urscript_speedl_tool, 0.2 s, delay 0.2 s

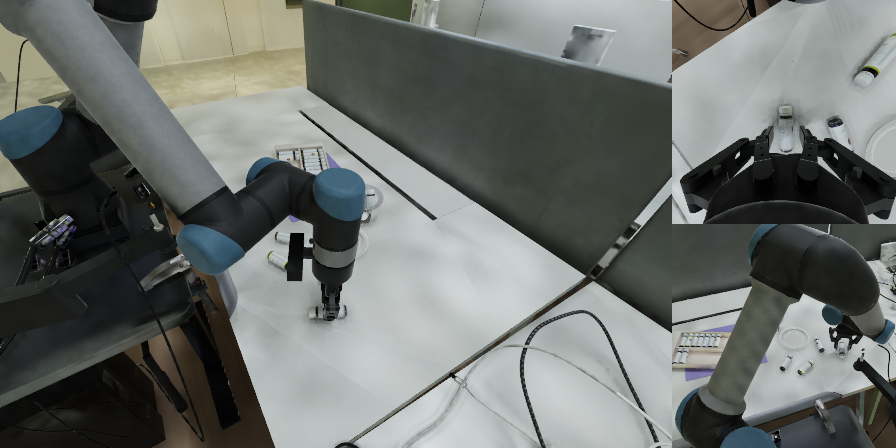R -15 545 369, -8 100 0, -4 0 100, 42. Camera 583, 0 66 75, 100 0 0

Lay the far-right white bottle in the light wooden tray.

speedl(in_tool([0.000, -0.002, 0.000, 0.00, 0.01, -0.02]), a=5)
rq_move(153)
